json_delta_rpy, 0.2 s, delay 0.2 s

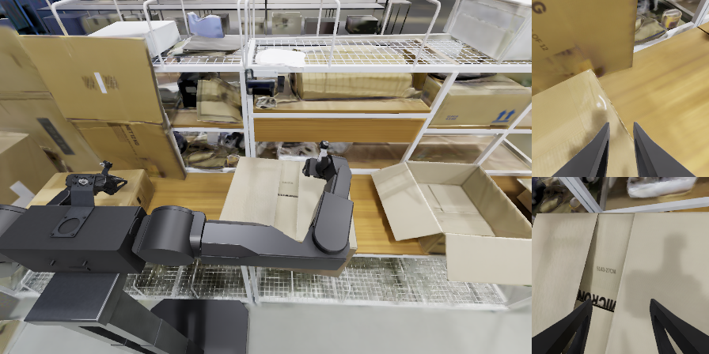R 403 -593 367, 57 32 -76, 9 -94 -32, 57. L 449 253 253, 75 -31 -58, -43 -90 -7, 23. Camera -268 -427 1014, 70 2 -71, 2 -100 -1

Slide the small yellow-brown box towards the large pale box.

{"left": {"position": {"x": 1.7, "y": 29.5, "z": -0.2}, "rotation": {"roll": 1.1, "pitch": 1.6, "yaw": 2.8}}}
